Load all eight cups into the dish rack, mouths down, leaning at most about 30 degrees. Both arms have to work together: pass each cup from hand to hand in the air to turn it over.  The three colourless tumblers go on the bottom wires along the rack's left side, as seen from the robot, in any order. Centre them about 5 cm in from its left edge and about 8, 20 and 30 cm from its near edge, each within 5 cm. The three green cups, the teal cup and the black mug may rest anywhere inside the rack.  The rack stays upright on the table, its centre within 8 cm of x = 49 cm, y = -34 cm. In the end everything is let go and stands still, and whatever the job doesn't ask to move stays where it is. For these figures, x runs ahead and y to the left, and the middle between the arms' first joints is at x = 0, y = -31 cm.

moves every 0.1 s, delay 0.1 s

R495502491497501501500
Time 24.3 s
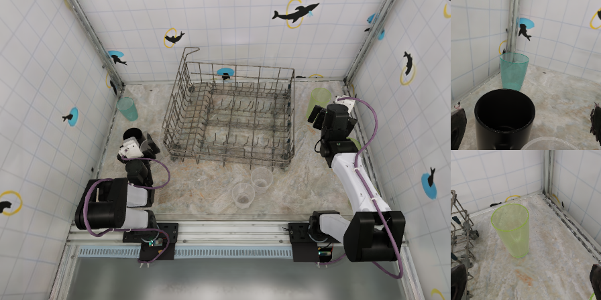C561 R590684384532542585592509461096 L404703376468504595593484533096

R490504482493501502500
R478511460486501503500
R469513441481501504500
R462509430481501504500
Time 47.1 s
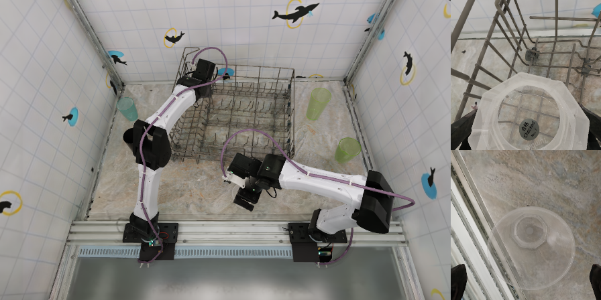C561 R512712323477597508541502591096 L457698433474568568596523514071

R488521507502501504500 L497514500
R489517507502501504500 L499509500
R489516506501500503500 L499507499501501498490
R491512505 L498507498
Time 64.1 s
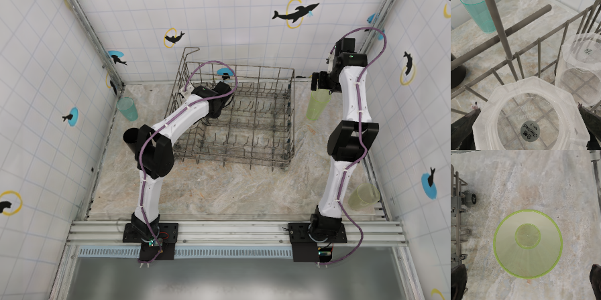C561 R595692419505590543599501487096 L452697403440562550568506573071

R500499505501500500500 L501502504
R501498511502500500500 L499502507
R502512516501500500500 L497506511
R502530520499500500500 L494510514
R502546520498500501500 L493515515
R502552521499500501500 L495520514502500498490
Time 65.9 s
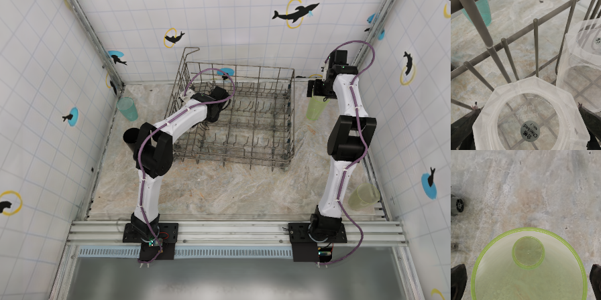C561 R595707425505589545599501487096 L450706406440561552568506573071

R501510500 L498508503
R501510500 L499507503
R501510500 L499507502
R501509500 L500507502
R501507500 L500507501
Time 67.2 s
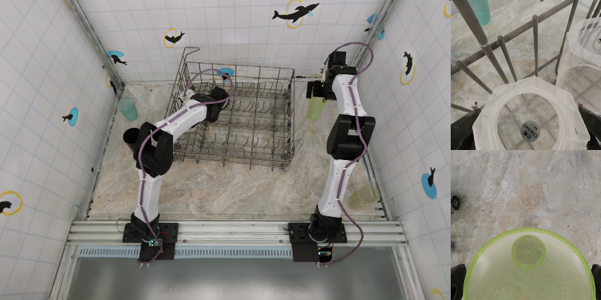C561 R595709425504591542599502486096 L450707407440561551568505573071

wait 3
R500499500500500500460 L500501500499500500514
R501499500500500500460 L500501500499500500511
R500499500500500500460 L501501499499500500510
R500500500500500500460 L501498500
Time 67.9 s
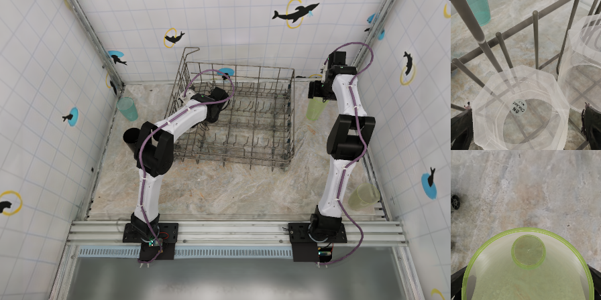C561 R595709425504591542599502486081 L449709407440562551568506573082

R500499501501500500460 L502494500
L502494500
R500495500500500500490 L504489499
R500492499 L505485498502499499500
R499487496498500501490 L506481494
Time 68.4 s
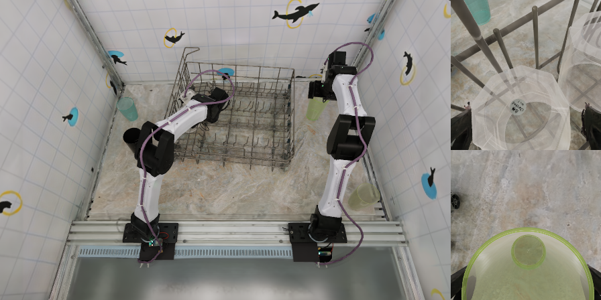C561 R595709424504591542599502486081 L450709407440562550568506573082

R499485494497500501490 L507481489499499501500
R497471488497500504490 L506482485497499502500
R496459482496501506490 L509481483497500503500
R490450476500502517490 L511480480496501502500
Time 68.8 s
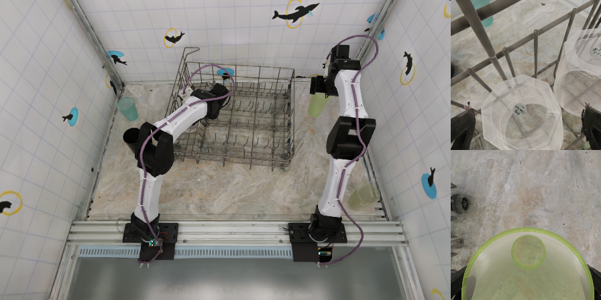C561 R595700424504591542599502486081 L451703407440562550566503575082

R484448472504502527490 L511479478496501502500
R478441468510502538490 L520475476497505494500
R472417469519503544490 L530474473497509486500
R452404463522503550490 L544461478505517468514
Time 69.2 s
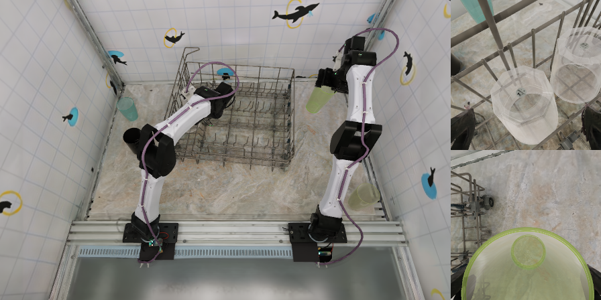C561 R594688418487588545595523481081 L456699403442564550568503574082

R433402460522501554490 L553442485515523452514
R421422462518498554490 L549431484520526446509
R419440467515496553490 L548426485523527445500
R417455471512494551490 L545433482523527447500
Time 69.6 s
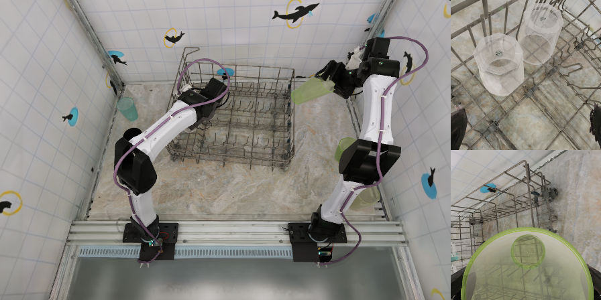C561 R578668404456568559572566479081 L467686395481575564573468560095

R414458472513492550490 L541438480522527448500
R418456472514491546490 L539439476523527449500
R425452471514491542490 L539432473525528449500
R436449474515493537490 L537431473526526451500
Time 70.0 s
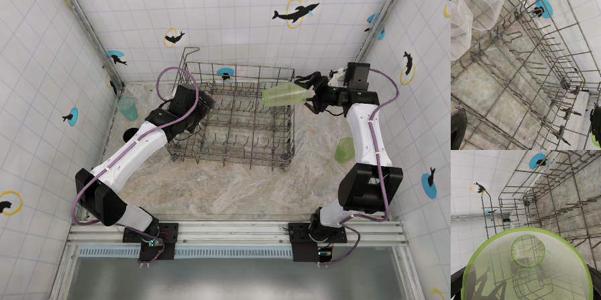C561 R553668394432542560537590478081 L474675387528562573559429538095

R443451474515494535490 L534431474527525453500
R450457474514495531490 L533438477525523458500
R455460473513495529490 L532442478524521461500
R467468477510495520490 L532448481523519465500
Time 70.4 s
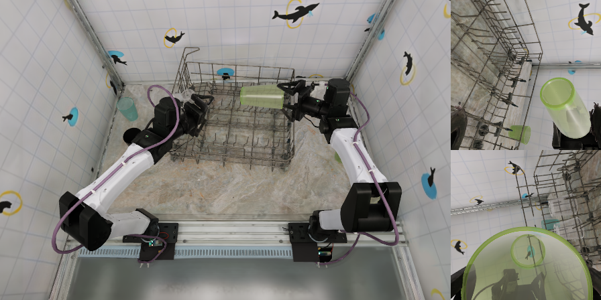C561 R534664387421518559507598480081 L482667380559534573531407518095

R477476481509496513490 L530452482522518467500
R489481485508497506490 L525457483520515472500
R494487486507497502490 L521462485517513476500
R496487488508497501490 L515475489512509485500
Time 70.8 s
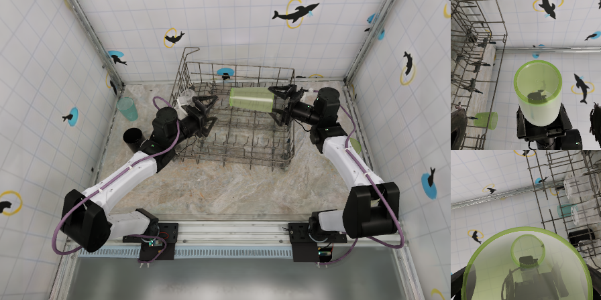C561 R527663384417509555496597478081 L488662379572510568508400506095

R497487488508498501490 L511487490507506492500
R497487489508498501490 L508488490506505495500
R497487489508498501490 L507488490506505496500
R497487489508498501490 L506488490506505496500
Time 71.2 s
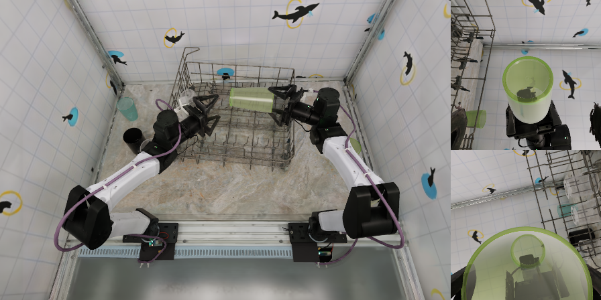C561 R527663383417509555496597478081 L490661379574504567502400504095

R497487489508498501490 L507489490506505497500
R497486490508498500490 L507489490506505497500
R497488494507498500490 L507489490506505497500
R499493498504499500490 L506489491506504497500
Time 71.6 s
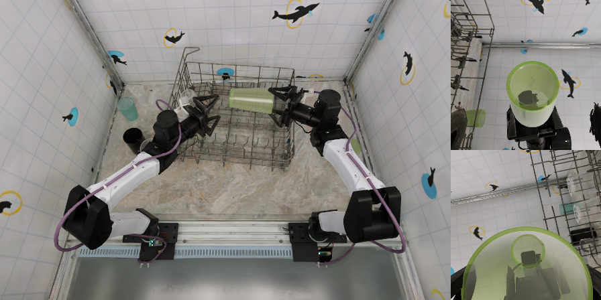C561 R526661381417507555496598482081 L490661378575503566501400503095

R499498500 L504489494505503497500
L501490496504501498500
L500492498503500499500
L499496499
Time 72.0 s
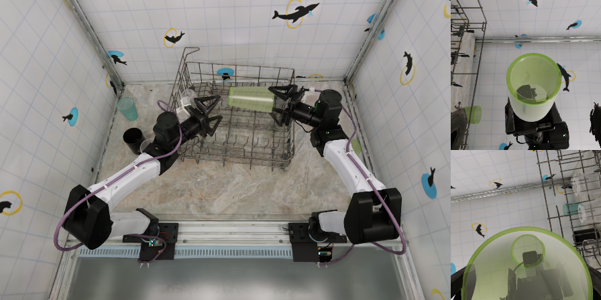C561 R526660381417505555495599485081 L492659377577499564499400500095

L499497499
L498498499
L498498499
L498498499
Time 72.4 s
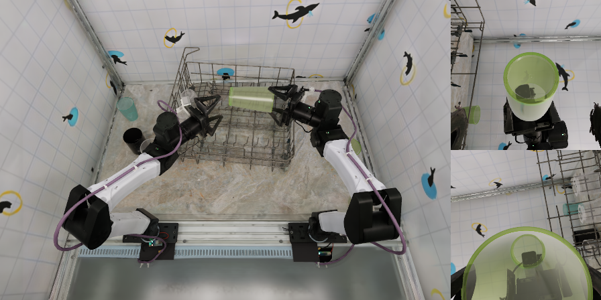C561 R526660381417505555496599485081 L492659377577498564499400499095

L499499499
hold
hold
L499502501
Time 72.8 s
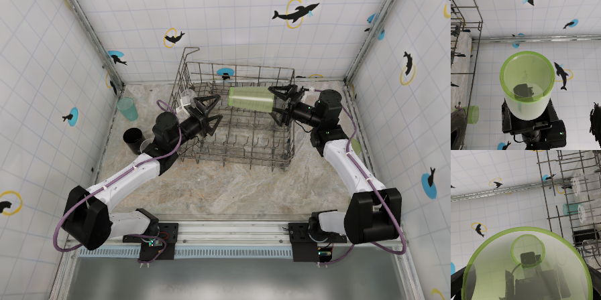C561 R526660381417505555496599485081 L492658376577498564498400498095

L499502501
L499502501
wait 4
R496501498500498500490 L501500501
R491501495500497500490 L502499501500499500500
R482501490500494500490 L503499501
R476501486500492500490 L505500500
R473501484500491500490 L504500501
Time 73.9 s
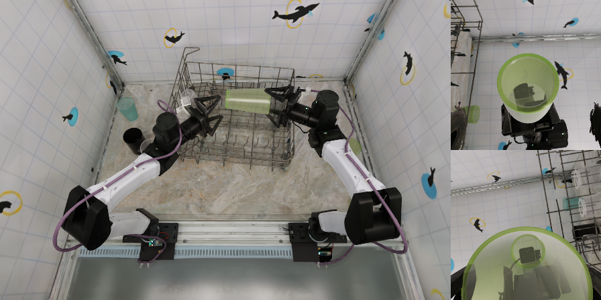C561 R522660379414505551497599485081 L492658376577498563499400498095

R473501483500491500490 L502501501499500500500
R481501488500494500490 L501501502
R488501492500496500490 L500501503
R496501498 L500501503
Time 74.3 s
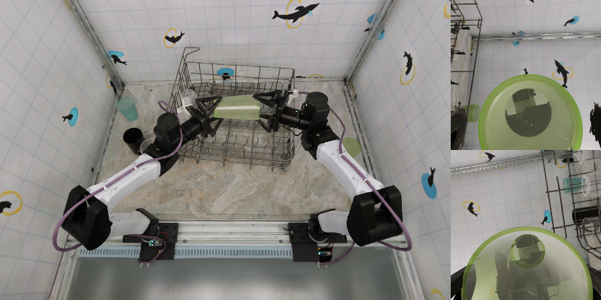C561 R514660373409505542498599485081 L493658375578498563499400498095

L500501503
L501501502
L501501502
L501501502
L501501502
L501501502
L501501502
L501501502
L501501502
hold
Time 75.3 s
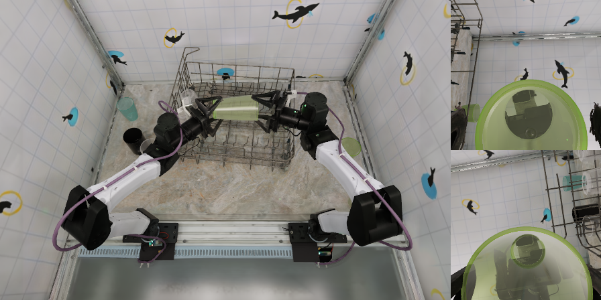C561 R513660373409505541498599484081 L493659375578498563499400498095

hold
L500497501
L500496500
L500497500
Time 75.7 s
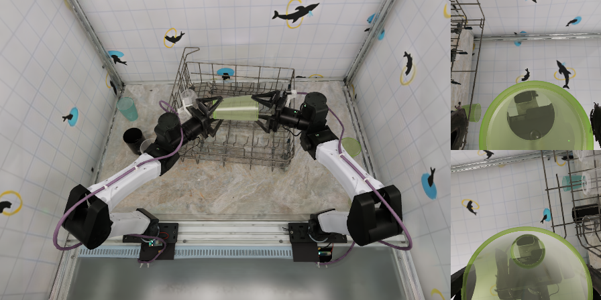C561 R513660373409505541498599484081 L493659376578499563499400499095

hold
hold
hold
L500499500501499500460
L500499500501500500460
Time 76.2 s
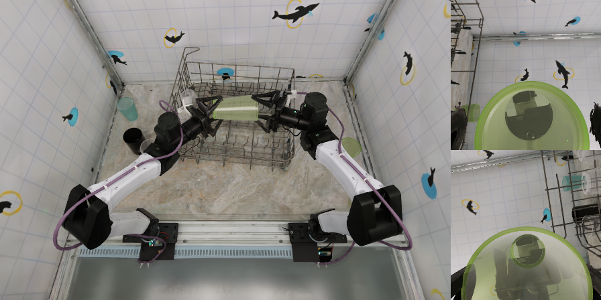C561 R513660373409505541498599484081 L493659376578498563499400499086

L499499501501499500460
L499499500501500500460
L500499500501500500460
L500499500501500500460
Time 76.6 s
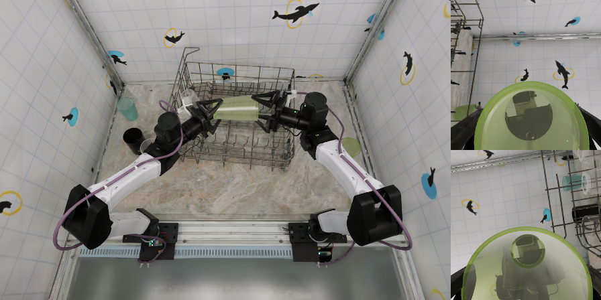C561 R513660373409505541498599484081 L493659376577498563499400499066

R500500500500500500516
R500500500500500500516
R500500500500500500514
R500502500
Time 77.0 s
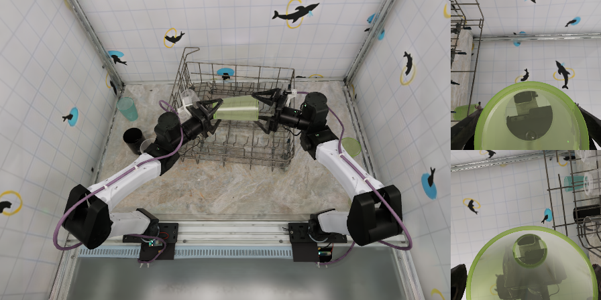C561 R513659373409504541498599486095 L493659376577498563499400499066

R501504500
R501504500
R505507497497499499500
R510510494496497498500
R520503491498495499500 L500497501
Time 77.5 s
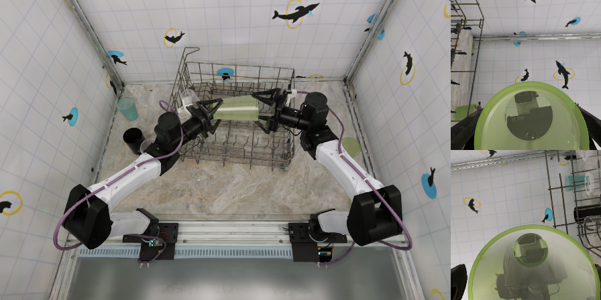C561 R513659372409504540498599486095 L493659376577499563499400499066

R530494490500494499500 L501494501
R543504484495497495500 L502499503502502506490
R550515477489498490500 L504504505503504512490
R551521472486504484500 L507514508506508528490
